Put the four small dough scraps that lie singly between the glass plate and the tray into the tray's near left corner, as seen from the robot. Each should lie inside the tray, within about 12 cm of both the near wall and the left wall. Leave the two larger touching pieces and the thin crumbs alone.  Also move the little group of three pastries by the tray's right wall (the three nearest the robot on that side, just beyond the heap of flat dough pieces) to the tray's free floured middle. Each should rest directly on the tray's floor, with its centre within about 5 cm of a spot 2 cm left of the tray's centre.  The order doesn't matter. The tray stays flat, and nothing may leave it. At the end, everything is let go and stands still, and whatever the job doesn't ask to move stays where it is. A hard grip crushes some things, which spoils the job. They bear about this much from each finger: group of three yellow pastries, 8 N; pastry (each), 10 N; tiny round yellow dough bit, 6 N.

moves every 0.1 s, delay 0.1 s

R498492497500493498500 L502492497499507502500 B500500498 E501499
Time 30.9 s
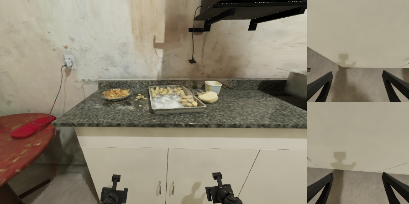C524 R588693364506564577599488502089e583658213 L444694363491563577599514500089e451658212 E500524

R495487493499486495500 L504486492498514505500
R496474487499476490500 L502473487498524510500
R500466483498470487500 L497466482498529514500
R498459479498464485500e603467498 L500460478497536517500e395465499
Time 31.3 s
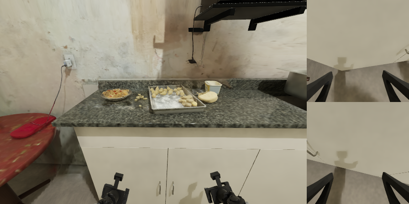C524 R584687362494564577597484521089e593657212 L448687361503564577597518482089e441657211 E500524

R493453475498457483500e614454505 L506453474496543519500e383452506
R488447471498450481500e622442512 L510447470495549521500e374438515
R486442467497445479500e628428521 L510441466494554523500e366423524
R485436463497439477500e631416530 L510434462494560526500e363409533
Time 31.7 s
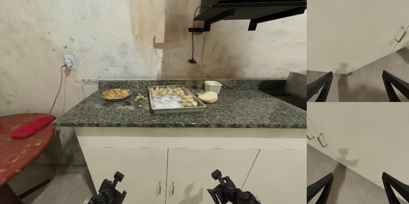C524 R582677357478565572584475549089e615649212 L450677357518566573584528454089e418649212 E500524

R485433460497436476500e626408536 L511427459493566528500e363396542
R489438463497442477500e611414535 L508439460493558526500e383406538
R489435458496438475500e606407541 L507437456493561528500e388398542
R494448461496448477500e589417536 L502446458493553526500e404408537
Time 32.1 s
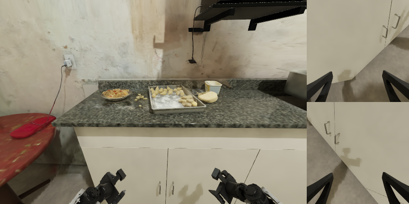C524 R577666354462567563561467572089e634638217 L454666354532568565563536431089e400638217 E500524

R494444458496444475500e583414541 L501442455492557528500e411404541
R495439457496441474500e573414545 L500440454493558529500e420404544
R500450465497452478500e558428538 L496447460494550526500e435416539
R503448468498453478500e547434539 L494446462494550526500e447423539
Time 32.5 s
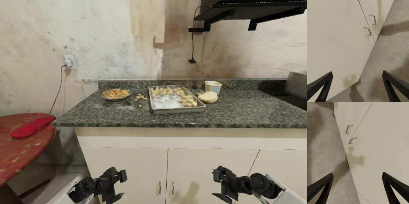C524 R571654345449574543521462590089e649623226 L459655347544576548527541413089e384623225 E500524

R508459477499465482500e533449530 L490456469495540522500e460438531
R507465485500472485500e521463526 L489460476497534519500e472451527
R505470493501479490500 L491465483498527515500e482464522
R502483500501490495500 L493478494500514509500
